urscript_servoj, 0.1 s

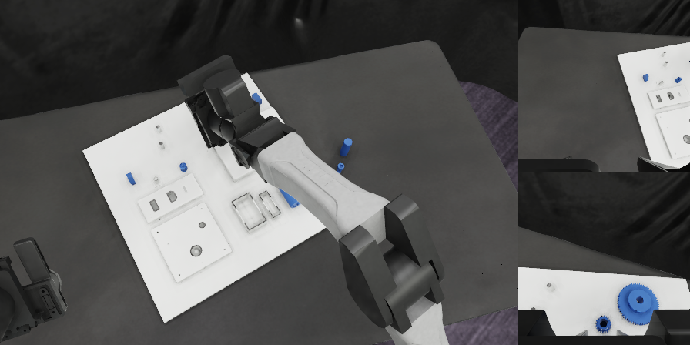R joints 19 137 112 -11 0 0, 601 -46 57, 77 26 -58, 32 -95 0, 32. L joints 1 74 72 -43 0 -1, 334 255 207, 71 1 -70, 2 -100 1, 73. Camera 159 -2 780, 40 -13 -91, -29 -96 1
servoj([0.3276, 2.3945, 1.9615, -0.1849, 0.0035, 0.0004]) # right
rq_move(146) # right
servoj([0.0194, 1.2848, 1.2504, -0.7482, 0.0078, -0.0105]) # left
rq_move(3) # left

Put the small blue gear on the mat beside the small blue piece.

servoj([0.3262, 2.3987, 1.9664, -0.1789, 0.0053, 0.0006]) # right
